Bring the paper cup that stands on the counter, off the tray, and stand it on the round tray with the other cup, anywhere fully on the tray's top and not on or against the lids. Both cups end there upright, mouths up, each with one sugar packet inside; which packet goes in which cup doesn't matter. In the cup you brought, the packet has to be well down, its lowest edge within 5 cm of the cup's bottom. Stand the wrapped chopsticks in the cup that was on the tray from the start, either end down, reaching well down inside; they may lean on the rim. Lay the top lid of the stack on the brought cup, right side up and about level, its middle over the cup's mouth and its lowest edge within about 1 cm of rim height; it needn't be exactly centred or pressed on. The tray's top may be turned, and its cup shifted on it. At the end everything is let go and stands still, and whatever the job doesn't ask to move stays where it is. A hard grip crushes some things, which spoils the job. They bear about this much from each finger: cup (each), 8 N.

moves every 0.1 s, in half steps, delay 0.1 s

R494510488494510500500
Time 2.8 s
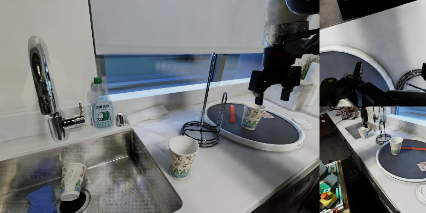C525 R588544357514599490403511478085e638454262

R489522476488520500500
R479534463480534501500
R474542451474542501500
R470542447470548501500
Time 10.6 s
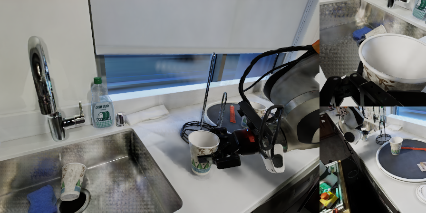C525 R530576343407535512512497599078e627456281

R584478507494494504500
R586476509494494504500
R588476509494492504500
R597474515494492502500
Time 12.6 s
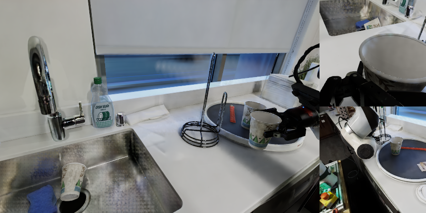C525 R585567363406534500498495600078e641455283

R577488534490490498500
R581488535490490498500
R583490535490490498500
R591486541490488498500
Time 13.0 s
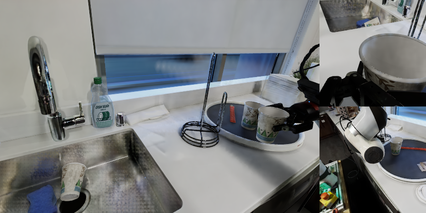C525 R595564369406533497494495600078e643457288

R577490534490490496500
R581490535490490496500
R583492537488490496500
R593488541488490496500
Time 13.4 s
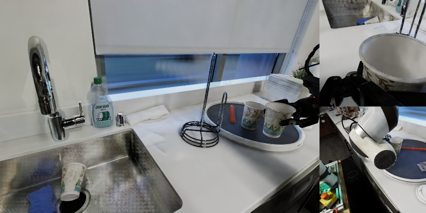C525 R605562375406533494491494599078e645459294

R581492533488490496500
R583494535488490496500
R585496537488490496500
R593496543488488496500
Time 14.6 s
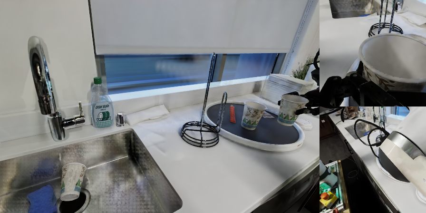C525 R633561394407533487484494599078e652472315

R538528505490492496500
R536524501490492496500
R534518497492492496500
R534514497494494496500
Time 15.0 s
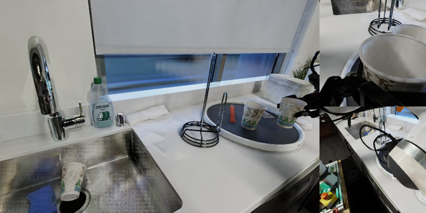C525 R636565397407533485483496598078e654476320

R534514497494494496500
R532514495494492496500
R530510493494492496500
R526508491494492496500
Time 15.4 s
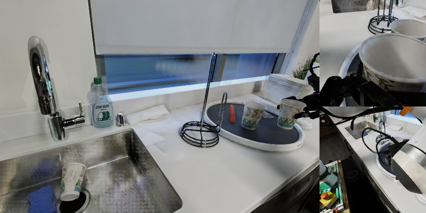C525 R638567398407533484482497598078e654478322

R524504487496494496500
R522500487496494496500
R522498485496494496500
R522498485496494496500
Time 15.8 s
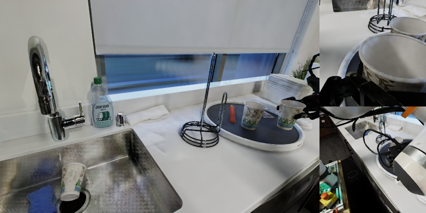C525 R638568398407533484482497598078e655479323

R518498489496496498500
R512500494
R504500498
hold
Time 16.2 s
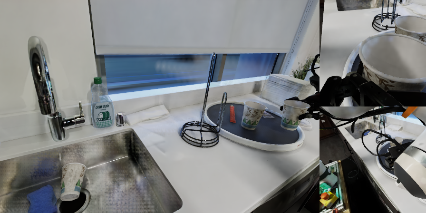C525 R641568397408534481480498598078e656479323

R496502500
R496500500
hold
hold
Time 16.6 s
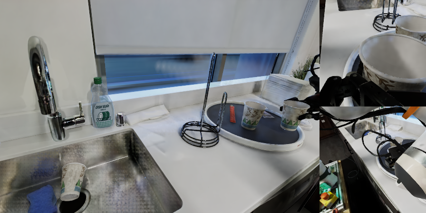C525 R641568396408534481479499598078e656480323

hold
R492516502
R486534504
R480546507
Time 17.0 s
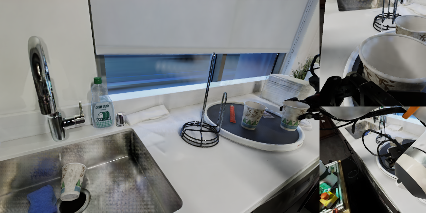C525 R641569396408534481479499598078e656480324

R478554509
R484556508
R490554506
R496548506506504498500
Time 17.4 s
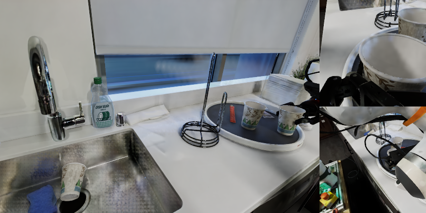C525 R638574396408532479478502598078e656483326

R498544504508504498500
R498532506508504498507
R498522508508504498507
R510514512510504498506
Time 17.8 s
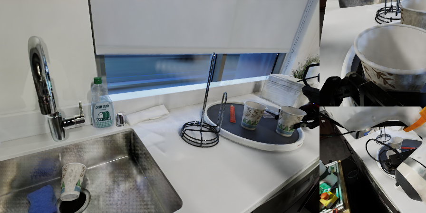C525 R638579395408532478478503598082e656484327

R522508515510504498500
R547504519510504498500
R565502522508502498500
R585498523508502498500
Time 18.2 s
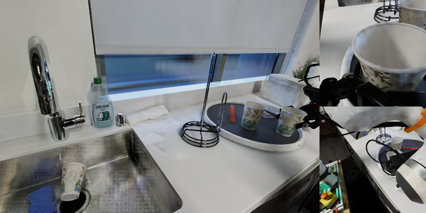C525 R641578396408533480479502598085e658485328

R595494521506500498500
R593492521506498496500
R569502538507498482482
R542514555509498468482
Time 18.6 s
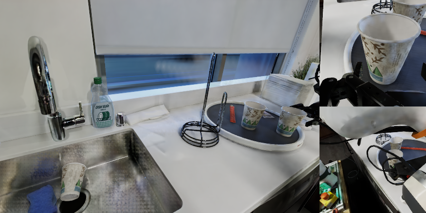C525 R654577399408536483481500598084e662488328

R514520568509498456484
R498526576508500446495
R488524576510502442500
R486518572510504442500
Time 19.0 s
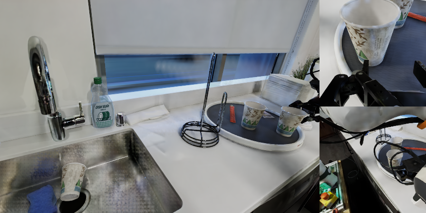C525 R658579408416552484481500598067e660489329

R488508566512504442500
R492502562512506442500
R494498558512506444500
R492494554512506444500
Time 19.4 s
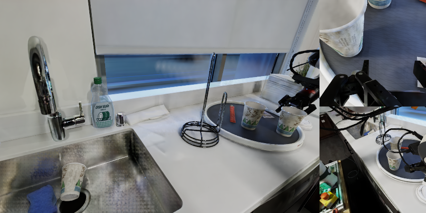C525 R656581420434574487481501598067e651485329

R488492550512506444500
R486490548512506446500
R483488547512506446500
R483486547512506446500
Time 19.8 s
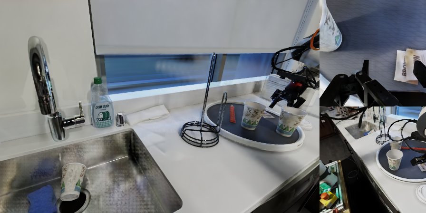C525 R653580429457590491483502599067e643482328

R491488530509506462500
R491488526509504466500
R497488526509504470500
R501486528509504470500
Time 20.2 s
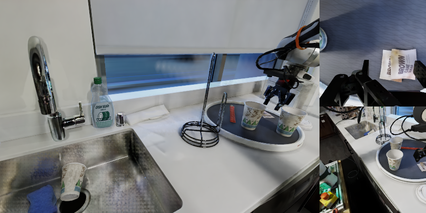C525 R650579435476597494486502599067e635481327

R497486526507502474500
R495490524507502478500
R495496524507500480500
R499502524507500480500
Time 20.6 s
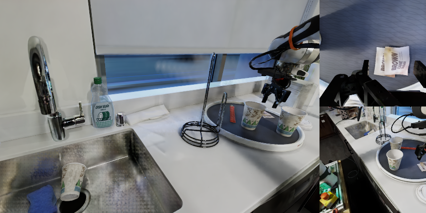C525 R649577438487599496487502599067e632481327

R499506526507500480500
R497508526505500480500
R497508526505500482500
R499506522506500486500
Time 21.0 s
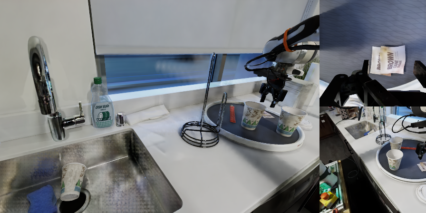C525 R648577440494600497488502599067e629482327

R503502518506498490500
R504500514506498492500
R506498512506498494500
R504498510506498494500
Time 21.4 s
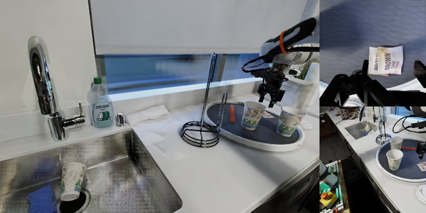C525 R648578441498600497489503599067e628483328

R502500510506498494500
R500500506504498496500
hold
hold
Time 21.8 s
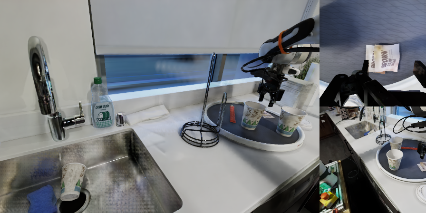C525 R648578443500600499488501599067e627484328

R502502496
R502502496
R502502496
hold
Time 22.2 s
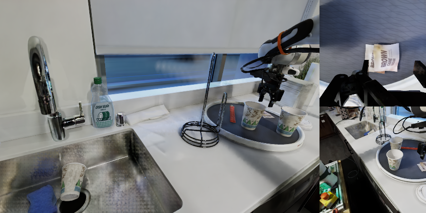C525 R649578443501600499488501599067e627484328

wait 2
R498496498
R498496498
R498520502500496502500
R498542504500492502500
R498560504500492502500
R496572506500492502500
